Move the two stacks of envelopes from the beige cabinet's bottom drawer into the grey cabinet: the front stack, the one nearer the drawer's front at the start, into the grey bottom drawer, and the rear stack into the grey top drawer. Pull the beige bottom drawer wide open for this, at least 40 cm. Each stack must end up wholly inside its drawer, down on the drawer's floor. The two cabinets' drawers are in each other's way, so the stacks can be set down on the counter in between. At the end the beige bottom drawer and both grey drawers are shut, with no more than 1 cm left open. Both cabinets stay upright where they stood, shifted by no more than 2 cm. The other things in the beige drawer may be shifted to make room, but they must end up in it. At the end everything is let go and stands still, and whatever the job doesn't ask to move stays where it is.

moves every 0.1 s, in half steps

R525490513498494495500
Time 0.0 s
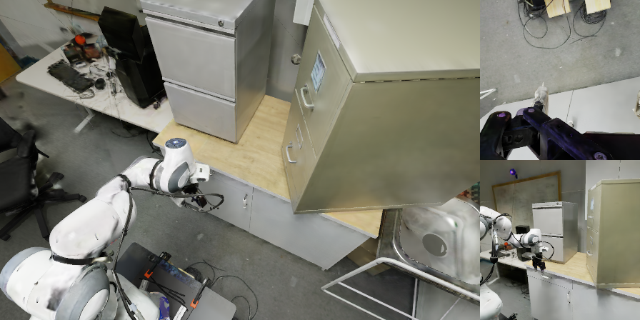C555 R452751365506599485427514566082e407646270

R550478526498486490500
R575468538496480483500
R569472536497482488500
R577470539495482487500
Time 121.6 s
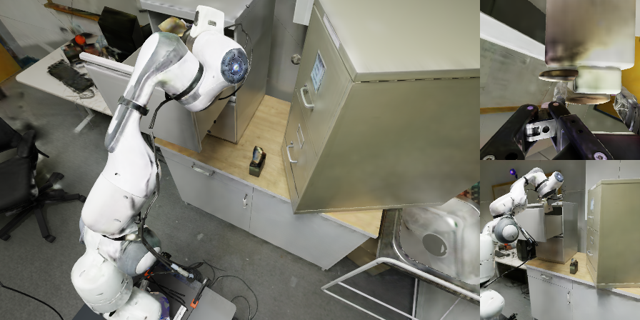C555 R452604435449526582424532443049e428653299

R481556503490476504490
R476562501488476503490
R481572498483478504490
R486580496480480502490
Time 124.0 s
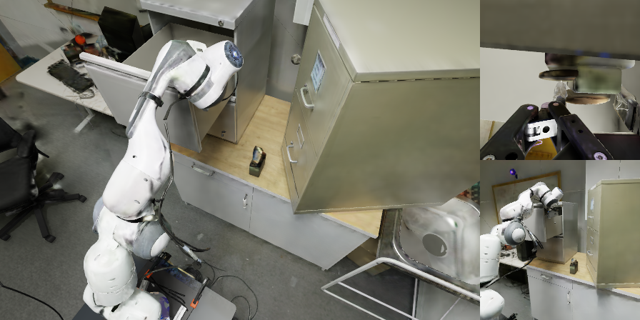C555 R435649429432562540457510410049e431659308

R522516499490508498490
R522514500490510498490
R523512501492510499490
R523512501492510499490
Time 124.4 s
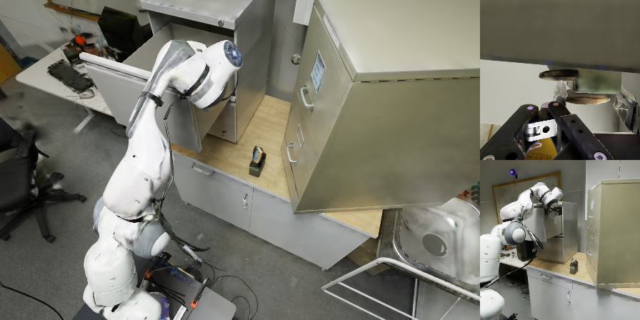C555 R436650429433563539457509410049e431659309

R520508500492510499490
R515504500495508502490
R508500501497506501490
R504498502
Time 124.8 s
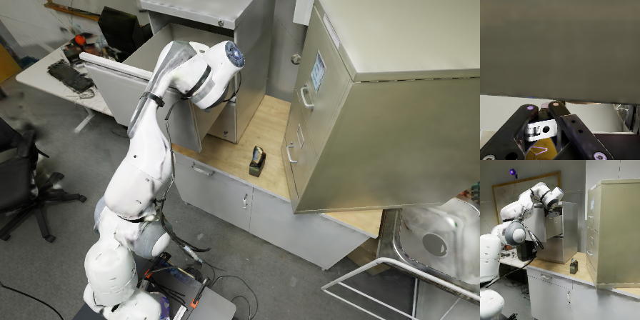C555 R438651429434565539454507412049e432659309

hold
R498498504
R498498504
hold
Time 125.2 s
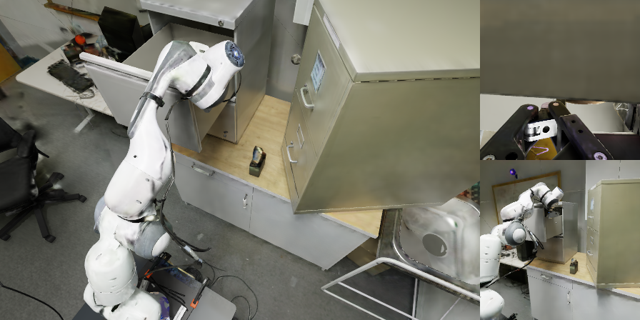C555 R438651429435565539453506412049e432659309

hold
hold
hold
R499500497500500500521
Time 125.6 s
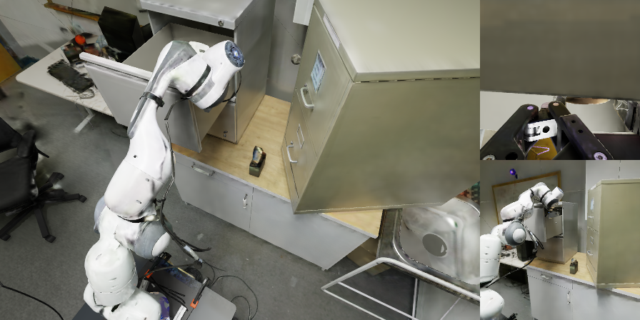C555 R438651429435564540453507412049e432659309

R499500497500500500521
R499500497500500500521
R499500497500498500514
R499504497497498501505
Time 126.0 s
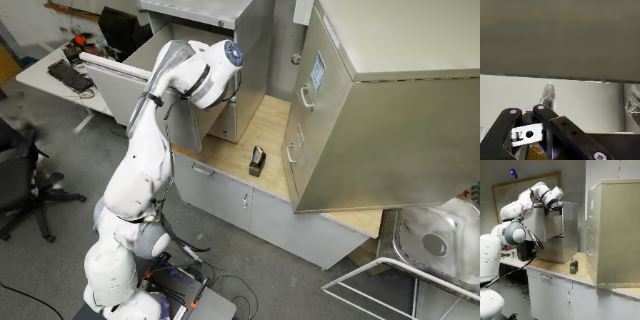C555 R438650429435564541453508412070e432659308

R499508497
R501508498
R501508498
R499508497
R501506498
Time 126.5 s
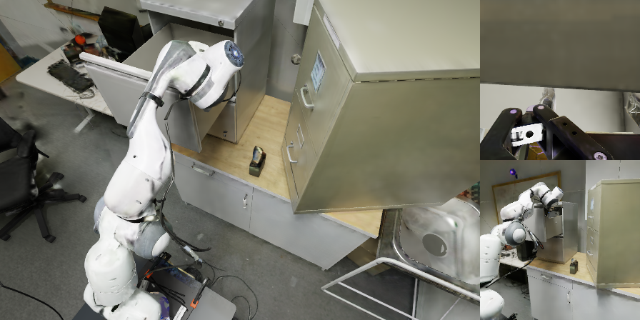C555 R438651429435564540453507412070e432659309

hold
hold
R506480502506504507500
R508462506512508512500
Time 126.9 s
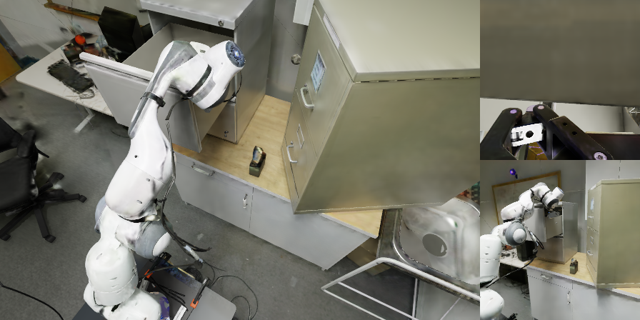C555 R438651429434564540453506412070e432659309

R512438512519512521500
R517420516526516526500
R520408519530518532500
R522402520531520535500
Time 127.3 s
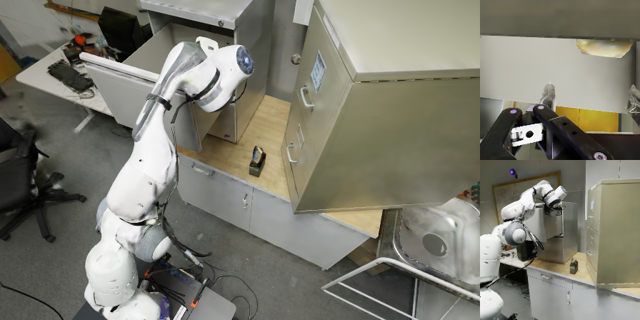C555 R442640432430551551447510416070e433659307

R514430513521516526500
R506460507513510516500
R497482503507506509500
R494490504506504507500
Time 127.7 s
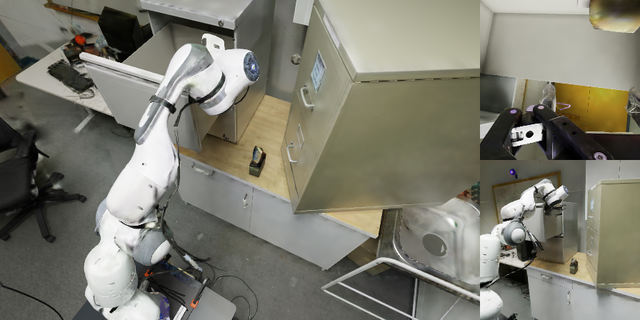C555 R443634432429543556443511419070e433658305

R494492504504504506500
R497492503504506506500
R498496499502504505500
hold
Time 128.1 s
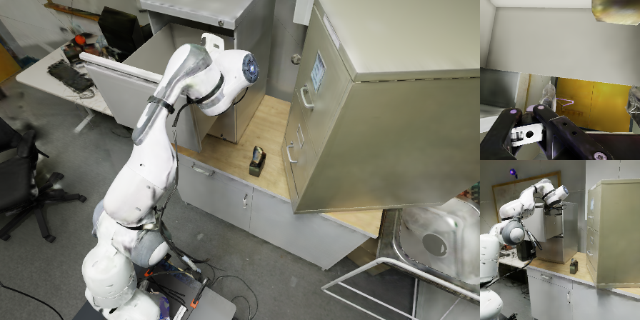C555 R443632433429541558441512420070e433657304

R498508499
R499510502
R500508504
R500504504
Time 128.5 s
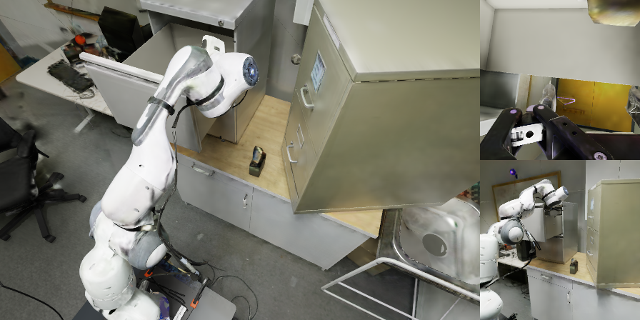C555 R443633432429540558440510420070e432656303

hold
hold
hold
hold
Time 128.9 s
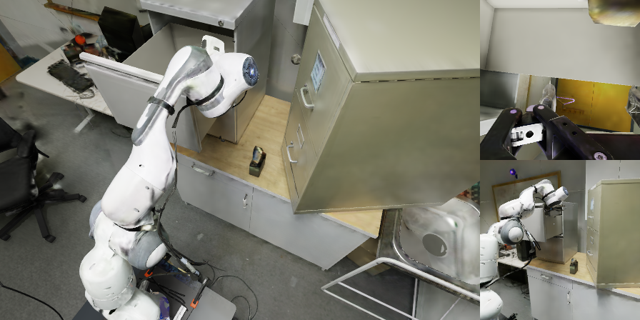C555 R443633433429540558441510420070e432656303

hold
hold
hold
R534462512505514504500
R565424521507528509500
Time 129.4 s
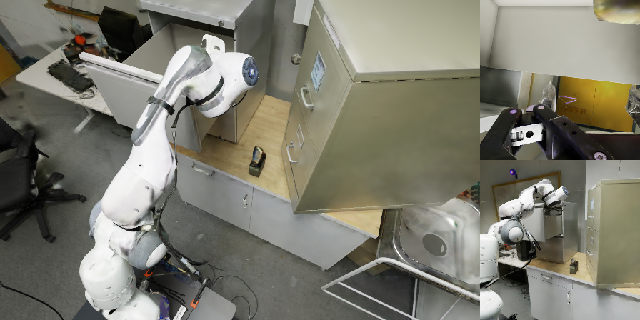C555 R444631434431538561438512422070e432656302

R579390503507540514500
R584374481506546518500
R554380440502544516500
R522388403499540513500
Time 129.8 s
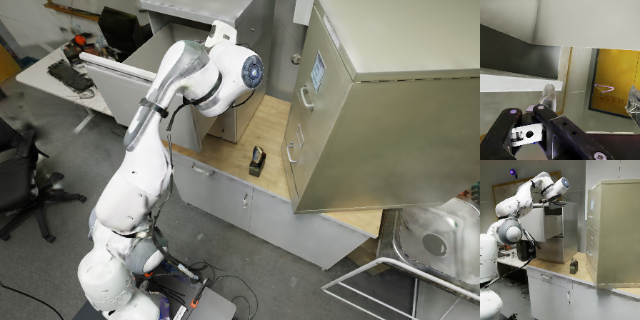C555 R455612432443530577423512438070e431654299

R491420388494532508500
R476454383491526505500
R467482388488520503500
R470506418488516503500
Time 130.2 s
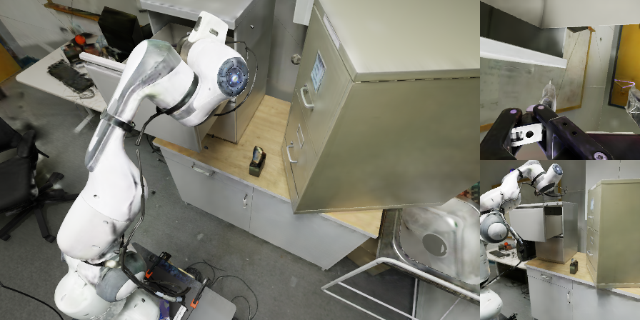C555 R453599417452529583416511447070e423648285

R466518422488516503500
R461524423490518504500
R456526414490520504500
R459526424490518502500
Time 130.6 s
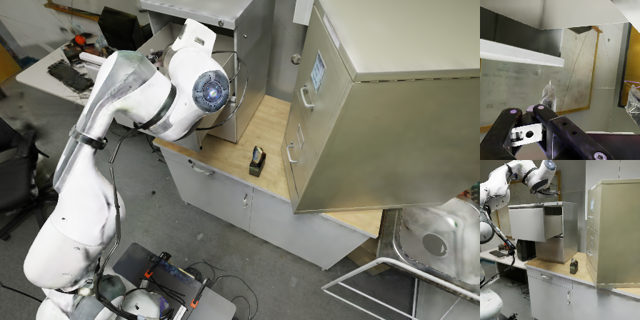C555 R449598406457529586412510453070e415646272

R453538421490520502500
R451552422490524504500
R448564419490528504500
R456562431490524504500
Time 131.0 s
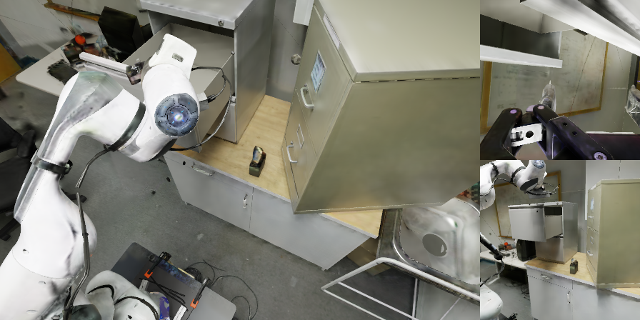C555 R442600397465529589408508461070e406647258

R458576434490526504500
R462588440491528505500
R462602442491532505500
R467590451490528504500
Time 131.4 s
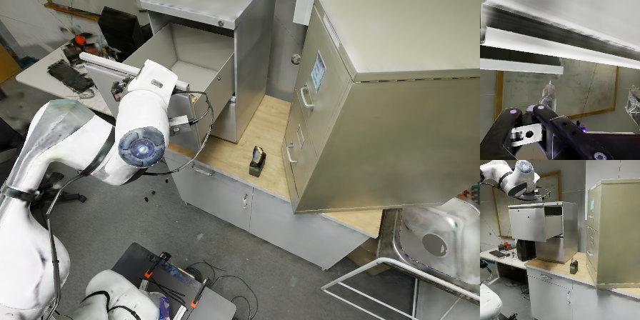C555 R436607390473528592405505470070e396651246

R472600460490528504500
R480608470491528505500
R485620478491528505500
R491598485492522503500
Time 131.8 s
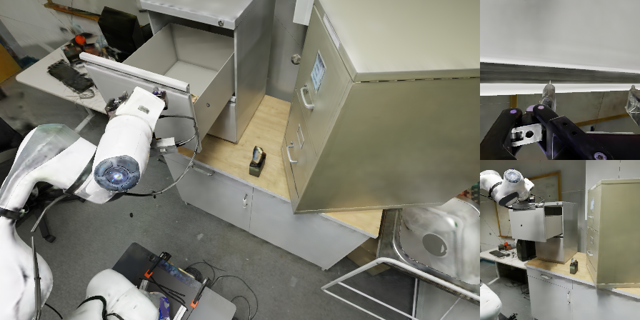C555 R432619387481529594402503480070e387656237

R496592494492520503500
R502590505494518504500
R507584514496516505500
R507576518496514505500
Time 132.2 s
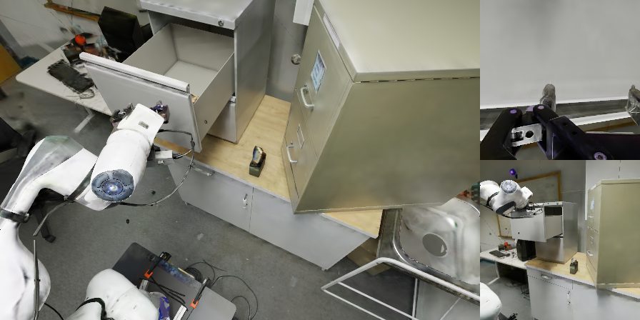C555 R431630388487531594401501486070e384658234

R511552524497510503500
R513532530497506501500
R515516530
R514510532
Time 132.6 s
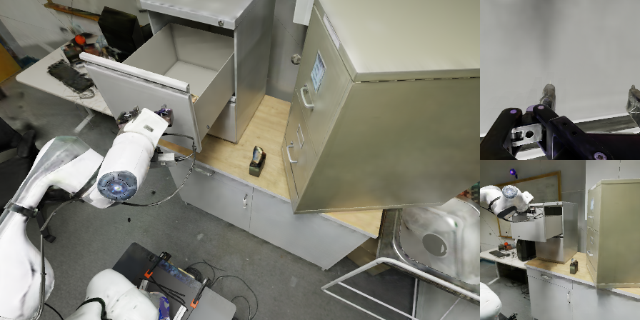C555 R433635391489531594401499489070e384658235

R514506532
R512500533
R509498534
R509496534
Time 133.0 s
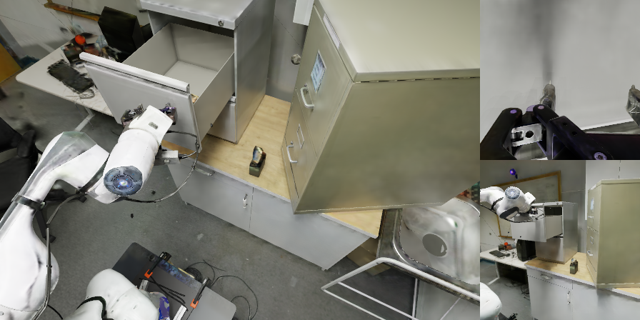C555 R435636394490531594401499490070e385656237

R509496534
R508496536
R511496540
R513496547
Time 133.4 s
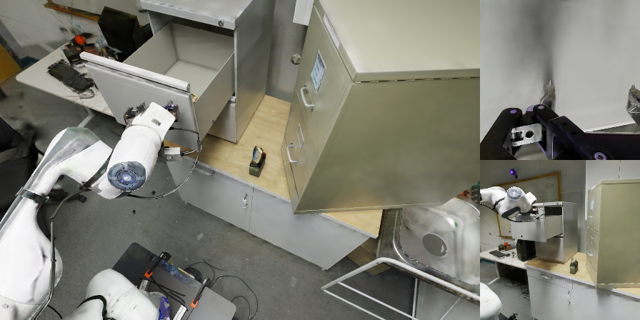C555 R436636396490532594401499490070e387655240

R522496566
R530496587
R538496605
R545496619
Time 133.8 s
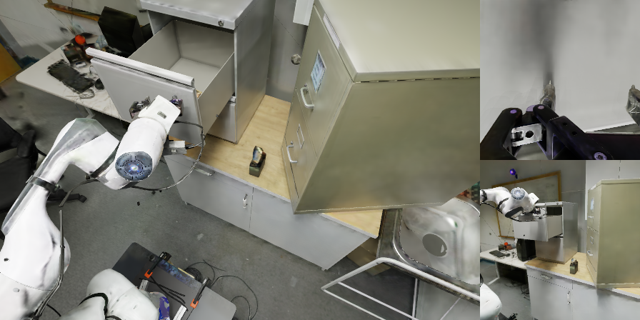C555 R439636404490532594400499490070e390652245

R548496627
R549496630
R549496630
R549496630
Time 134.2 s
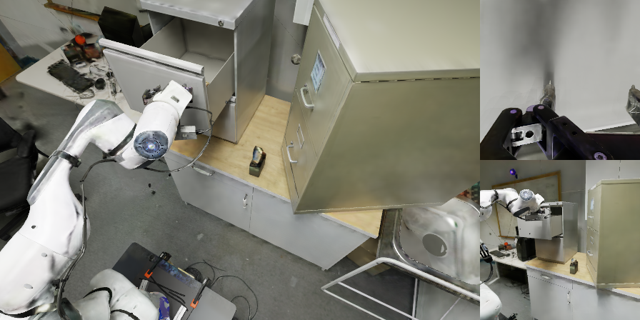C555 R445636417490532594400499490070e398648257

R548496627
R548496627
R548498627
R548498627
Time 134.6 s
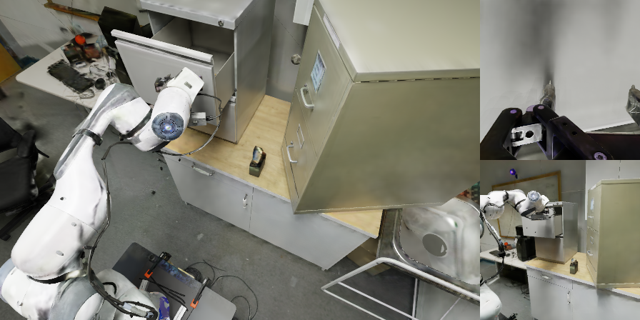C555 R450636431490531594401498490070e406646270

R548498627
R549498625
R549496625
R549496625
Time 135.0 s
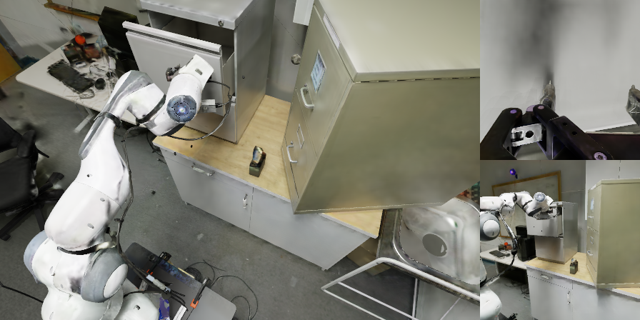C555 R456636445490532594401500489070e414647283

R549496625
R550496628
R550496628
R539496602
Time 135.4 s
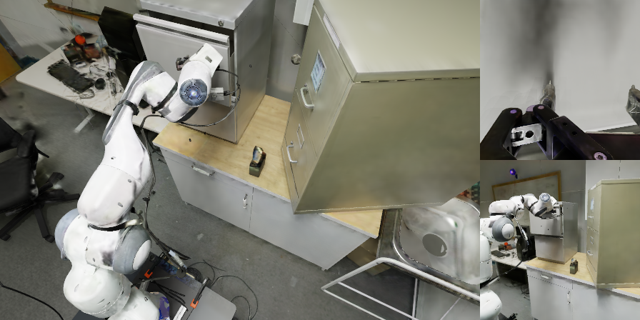C555 R462636459490532594401501489070e422651296

R532496588
R529496575
R523496564
R521496557
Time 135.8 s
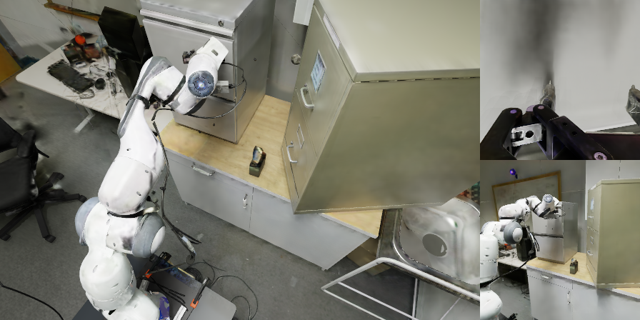C555 R466636468491531595401501490070e426656306

R516498548
R515498541
R511498535
R509498530
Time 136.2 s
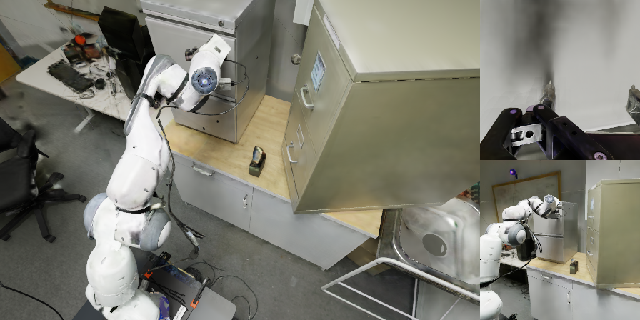C555 R467636471490531595401500490070e428658309

R500500500500500500500
R500500500
hold
hold
R502496479
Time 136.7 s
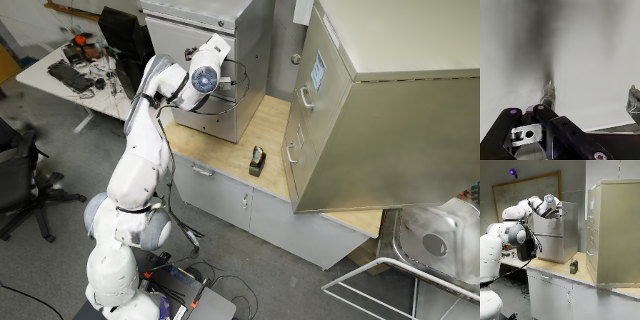C555 R467636471490531595401500489070e428658309

R504490460
R502492460
R500492448496500500512
R499494447496498500512
